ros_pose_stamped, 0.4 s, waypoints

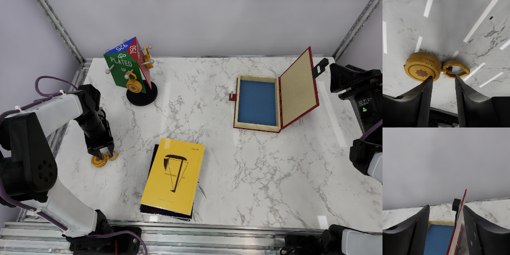R 417 -328 283, 96 13 27, 21 -93 -29, 47. L 260 366 28, -6 10 -99, 41 -90 -12, 31. Camera -3 24 704, 48 7 -87, 5 -100 -5
right_pose: {position: {x: 0.4168, y: -0.3279, z: 0.2827}, orientation: {x: -0.604, y: 0.053, z: -0.776, w: 0.174}}
right_gripper: {position: 0.0468}
left_pose: {position: {x: 0.2600, y: 0.3664, z: 0.0276}, orientation: {x: -0.975, y: -0.212, z: 0.017, w: 0.057}}
left_gripper: {position: 0.0306}

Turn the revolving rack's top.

right_pose: {position: {x: 0.4167, y: -0.3279, z: 0.2824}, orientation: {x: -0.604, y: 0.053, z: -0.776, w: 0.173}}
right_gripper: {position: 0.0455}
left_pose: {position: {x: 0.2796, y: 0.3491, z: 0.1070}, orientation: {x: -0.981, y: -0.184, z: -0.039, w: 0.045}}
left_gripper: {position: 0.0300}
